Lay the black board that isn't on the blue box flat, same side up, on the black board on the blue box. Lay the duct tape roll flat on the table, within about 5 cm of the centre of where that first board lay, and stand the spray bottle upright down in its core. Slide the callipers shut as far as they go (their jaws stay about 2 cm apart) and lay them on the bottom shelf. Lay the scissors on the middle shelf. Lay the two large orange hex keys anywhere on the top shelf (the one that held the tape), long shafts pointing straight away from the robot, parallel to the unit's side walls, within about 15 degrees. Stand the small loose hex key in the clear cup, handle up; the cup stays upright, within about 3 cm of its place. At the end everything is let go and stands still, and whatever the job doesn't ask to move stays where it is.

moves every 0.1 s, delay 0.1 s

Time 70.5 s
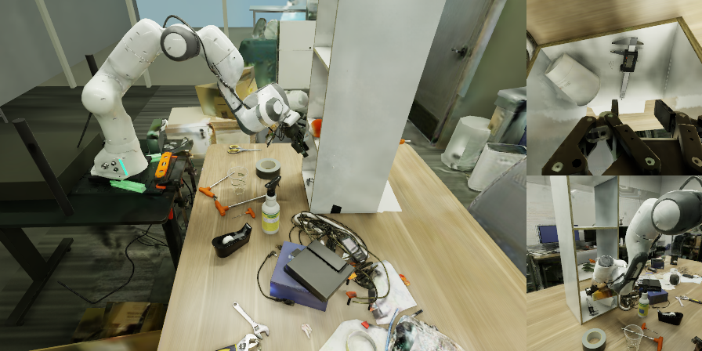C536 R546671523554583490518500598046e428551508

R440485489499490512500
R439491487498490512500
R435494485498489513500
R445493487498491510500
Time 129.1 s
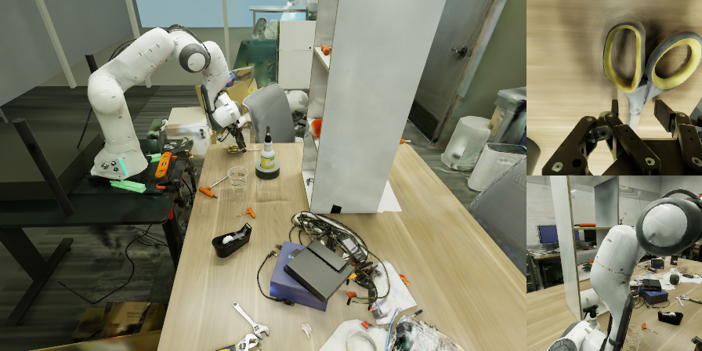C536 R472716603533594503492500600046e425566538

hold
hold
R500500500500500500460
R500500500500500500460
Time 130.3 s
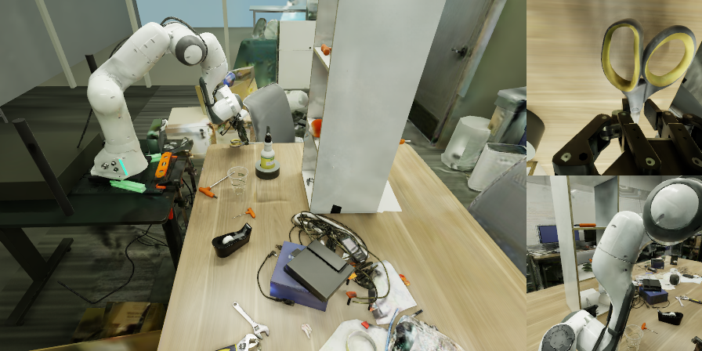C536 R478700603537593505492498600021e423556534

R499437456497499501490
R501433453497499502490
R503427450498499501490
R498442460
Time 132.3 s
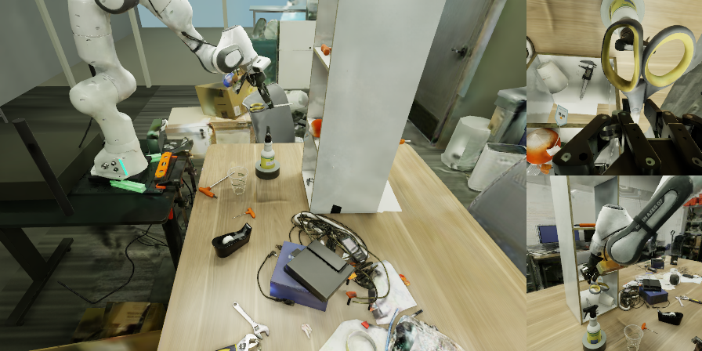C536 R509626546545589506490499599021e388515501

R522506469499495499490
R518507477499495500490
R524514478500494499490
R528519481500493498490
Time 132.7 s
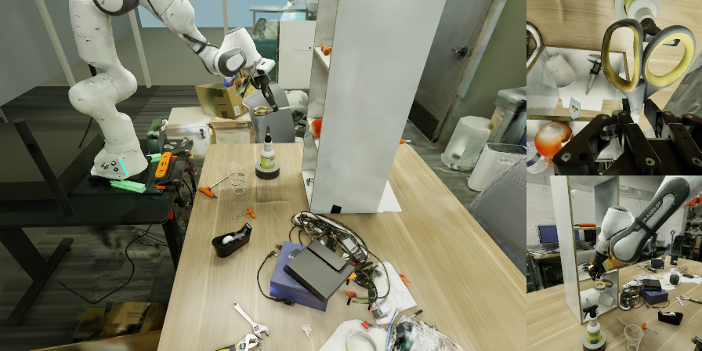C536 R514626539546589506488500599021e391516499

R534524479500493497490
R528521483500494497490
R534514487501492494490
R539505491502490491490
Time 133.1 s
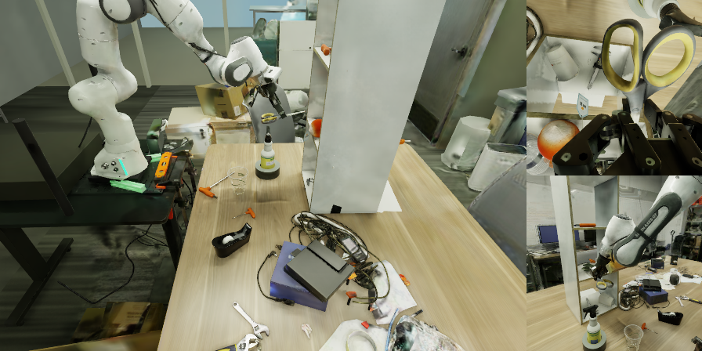C536 R522631533549587509484499599021e398520495

R541499493502489489490e526518487
R543485498502488485490e521516487
R543473504503488482490
R545463513504488481490
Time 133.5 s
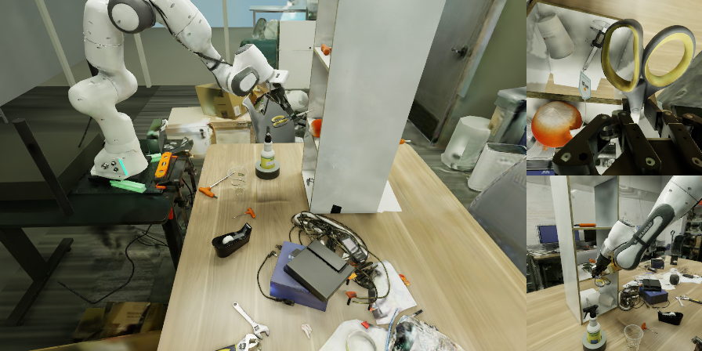C536 R536629532561578518474498596021e406525491

R547458518504488481490
R544470514503491486490
R539484509501494492490
R533496504500496496490
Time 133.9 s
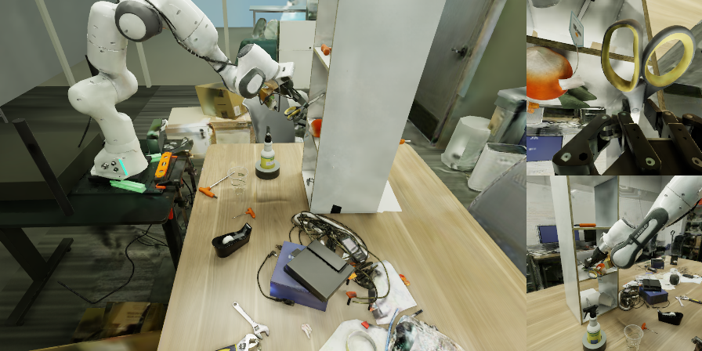C536 R547618536570567526466499594021e411530488

R528501503500497497490
R523502503499497498490
R519502504499497499490
R516501503498497500490
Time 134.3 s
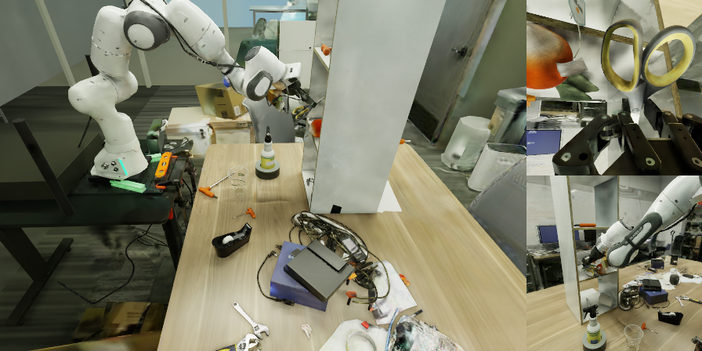C536 R553619536571564527466498594021e415534487

R514500503498498500490
R513500502498498500490
R512500502497498500490
R509501501497498501490
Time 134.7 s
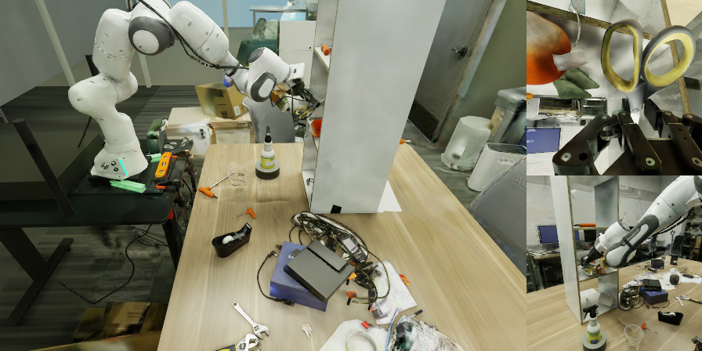C536 R557619537572563528465498594021e417536486

R507501501497498501490
R504501500497498501490
R503501500497498501490
R502501500497498501490
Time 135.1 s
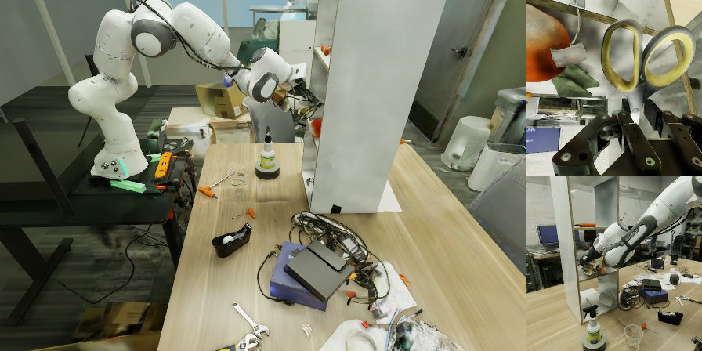C536 R559619537572563528465498594021e418537486

R501500500497498501490
hold
hold
hold
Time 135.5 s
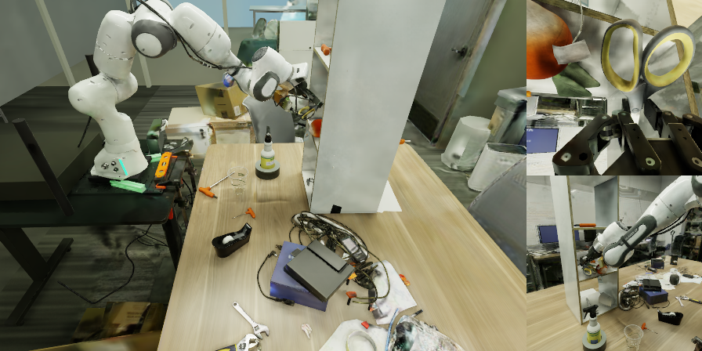C536 R559619537571564528464500593021e418538486

hold
hold
R499501498
hold
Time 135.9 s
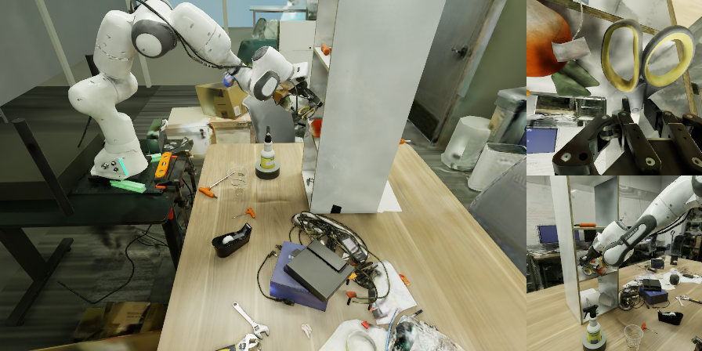C536 R559619538571565528463500593021e418538486

hold
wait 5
R495493500
R491486499
R505492496
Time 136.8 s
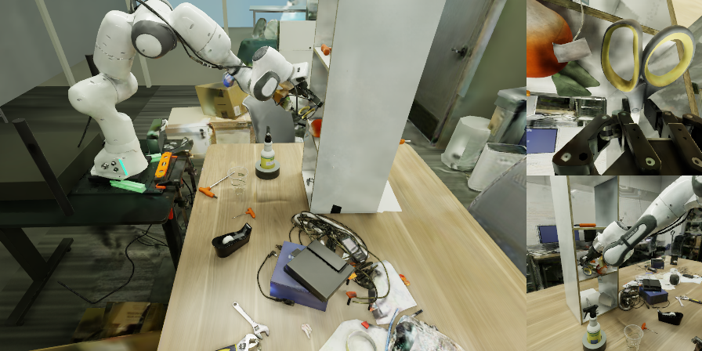C536 R559618538571564528463499593021e419538486

R518501492
R530510490
R533521495
R532531501
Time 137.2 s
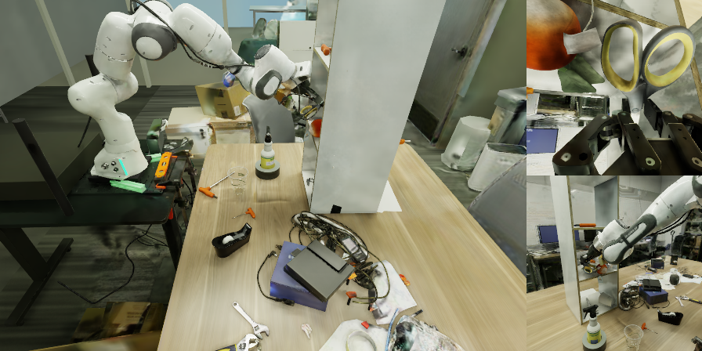C536 R563619535571565527464500593021e420541484

R527538506
R523537508
R519529507
R517521505
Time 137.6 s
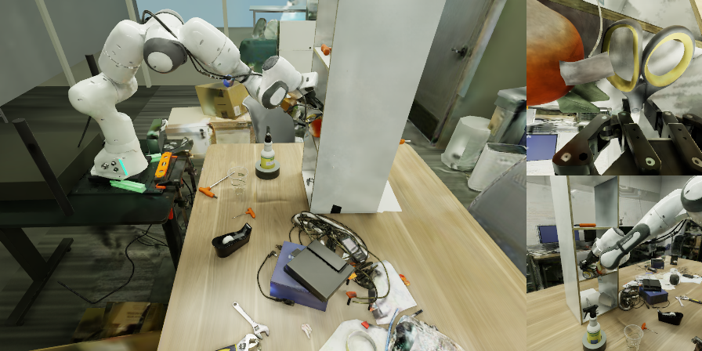C536 R568630536569566528464498593021e426548485

R515516503
R513514502499500497490
R512513502
R511513502
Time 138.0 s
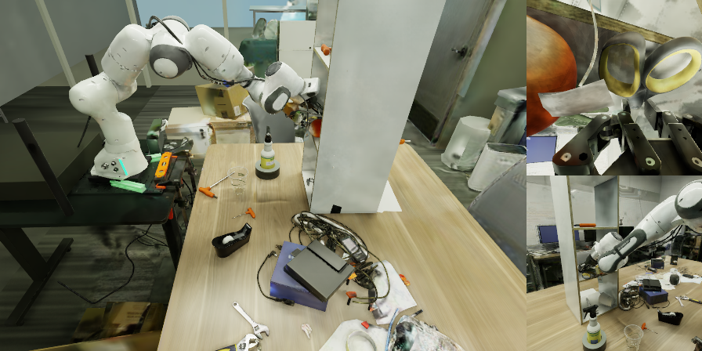C536 R570634537570566529464498593021e429552486

R510513502
R509511502
R507510501
R506510501
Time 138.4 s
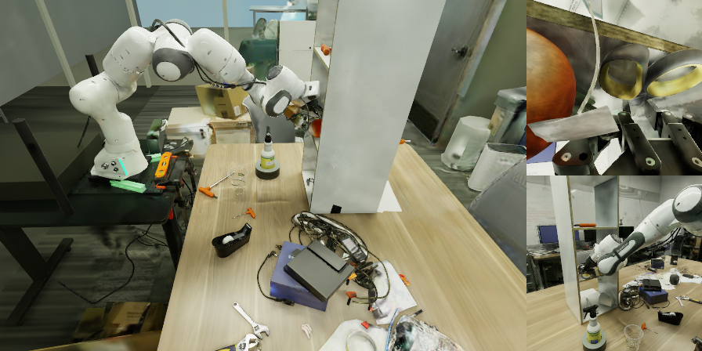C536 R571636537570565529464498593021e430554486

R505510501
R504510501
R503510501
R503510501
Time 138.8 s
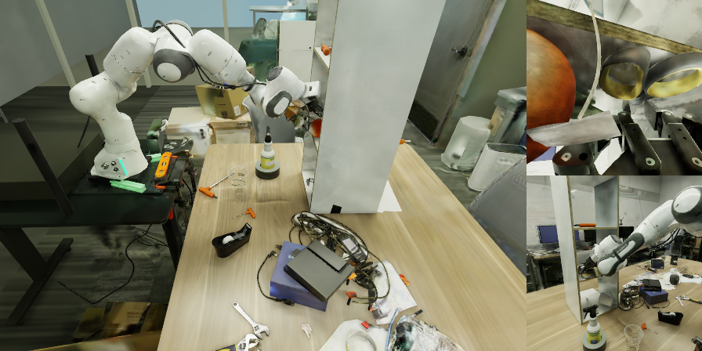C536 R571636537570565529464498593021e430555486

R503510501
R503510501
R503510501
R502509501
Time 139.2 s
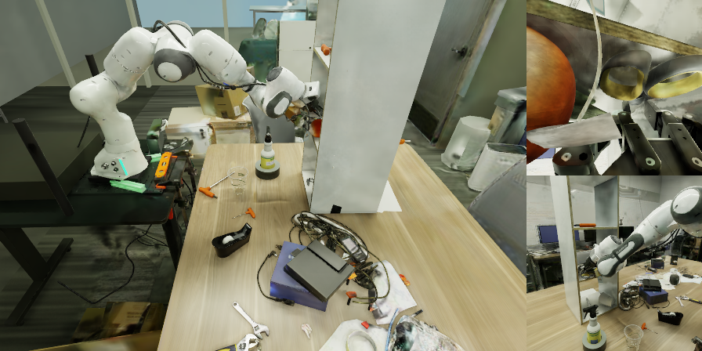C536 R572636537571564528464499593021e430555487

R501509501
R500509500
R499509500
R499509500
R500505500499500501514
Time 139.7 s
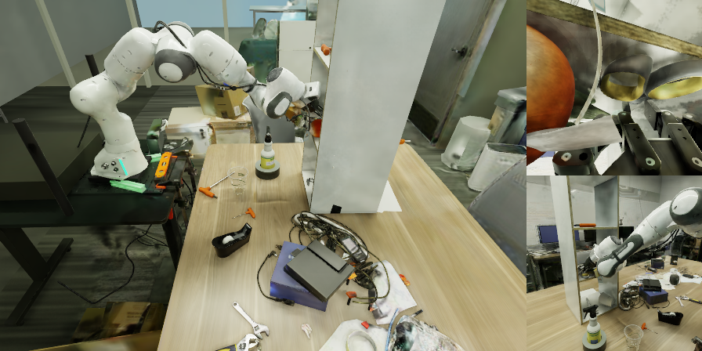C536 R572636537572564528464500593021e431555487

R500502500499500501509
R500502500499500501509
hold
R490486499
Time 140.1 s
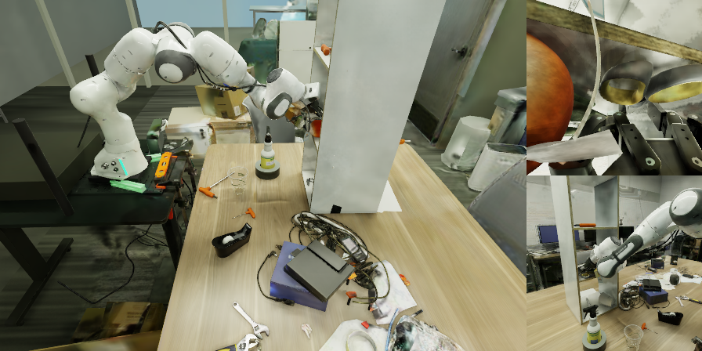C536 R572637537571564528464499593030e431556487

R479473498
R464471498
R449472497
R438477496
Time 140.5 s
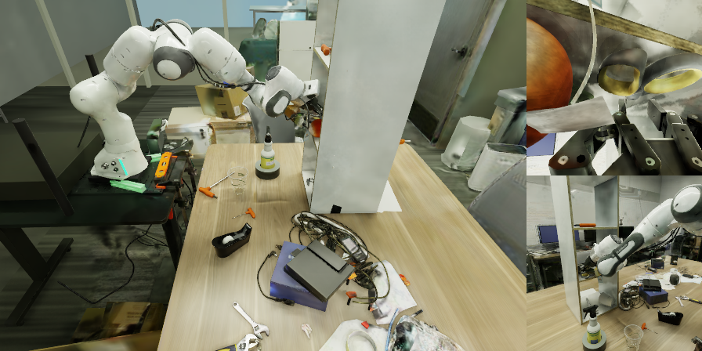C536 R569632538572563529463500593030e428551488

R445485494
R442488492499502504500
R440489492499502505500
R435489492499502506500
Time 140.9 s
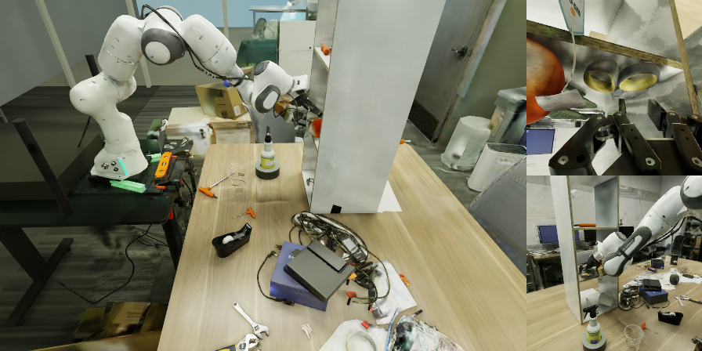C536 R559630538571564529462500593030e423542488

R446489492499502505500
R444494490496502510500
R442498490494502515500
R450500491495501515500
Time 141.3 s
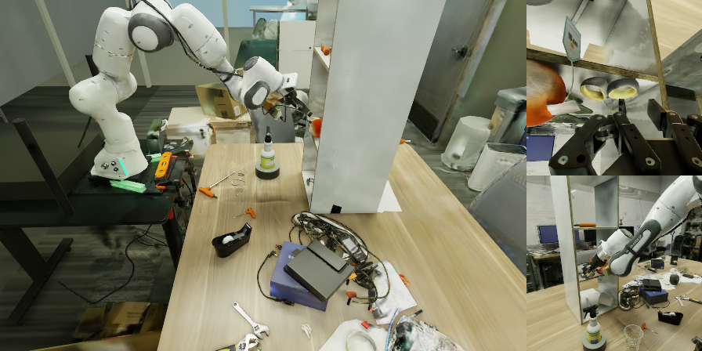C536 R547630537568568527462500593030e416535488

R450503488493501518500
R449507485491501521500
R447513483490501524500
R446515483489500525500
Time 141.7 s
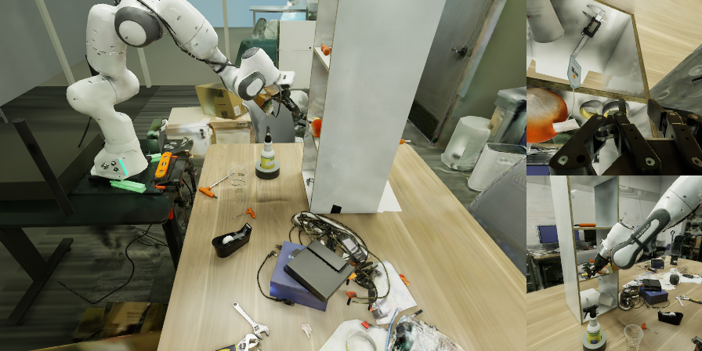C536 R535633534552583521463499593030e409529484

R447518481489500525500
R447521479489500525500
R460513483492500517500
R466514480493500515500
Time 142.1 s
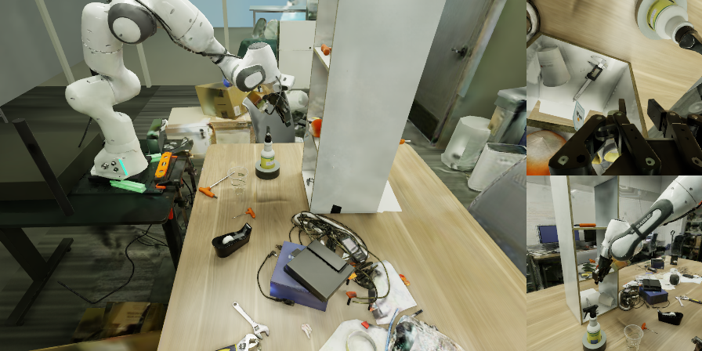C536 R524639530532594514463499593030e406527483

R468516477493499515500
R469518475493500516500
R475522471495500514500
R481526469496500512500
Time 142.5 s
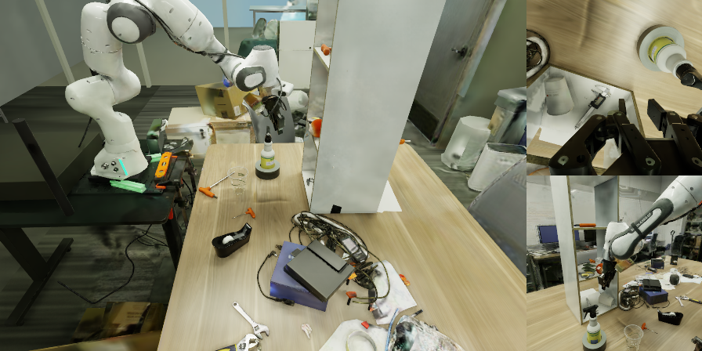C536 R514646522516598506463501593030e406528482

R484531467497499510500
R489524476498499508500
R493525476498499506500
R495525474498499505500
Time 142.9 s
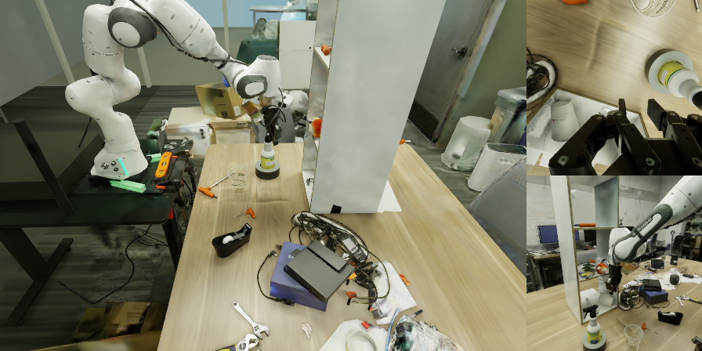C536 R511655514508600504463499593030e409530479

R495529469497499504500
R496522476498499503500
R495524475498499505500
R493525475497499506500
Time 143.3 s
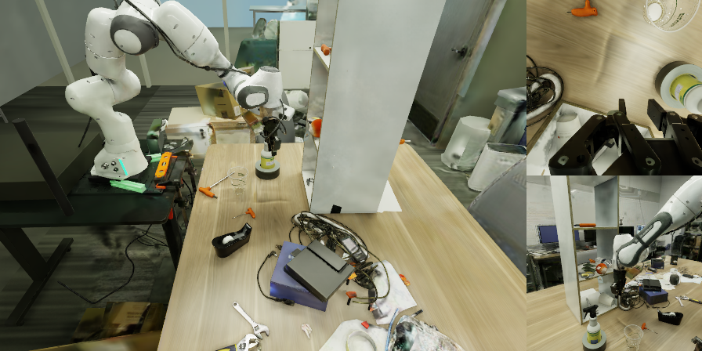C536 R509662506504600502463499593030e411533477

R491529470496499507500e512514496
R493523477496499506500
R492524477496499507500
R489525477495499509500
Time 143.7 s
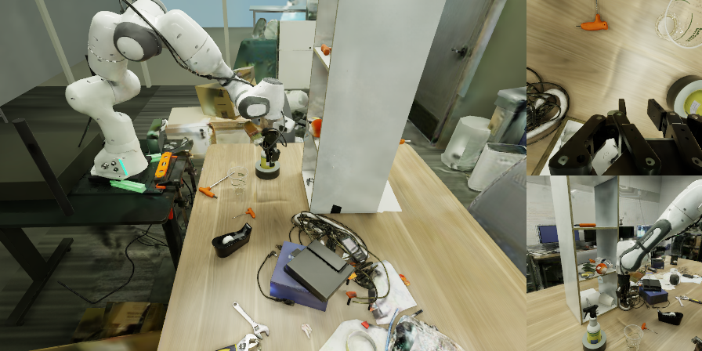C536 R507672498498600500462499593030e415538474

R487528472494498511500
R491521478496499509500
R490523477495499509500
R487524476495499511500
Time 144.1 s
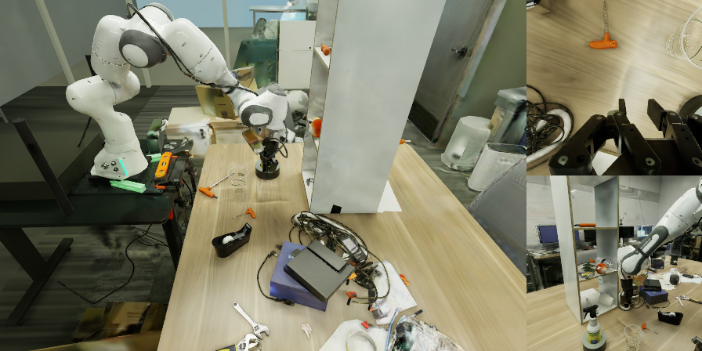C536 R503679492489599496462499592030e418542473

R485526474494498512500
R488521479495499510500
R490519481495499509500
R491515484495499508500
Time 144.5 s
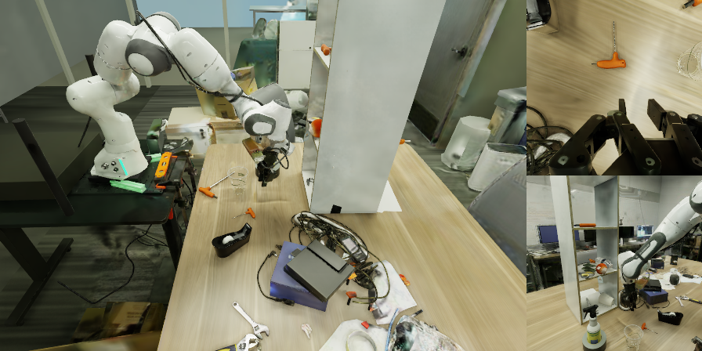C536 R498687484478597492461499592030e422548472

R492512485495499508500
R493510487496499507500
R495508488496499506500
R496506490497499505500
